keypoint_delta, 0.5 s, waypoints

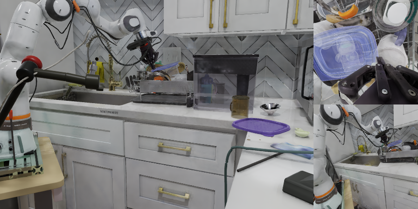R -20 69 1495, 34 94 3, -81 28 51, 2. Camera 252, 0 19 98, 100 0 0

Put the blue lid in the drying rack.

R500500500513495492487505508
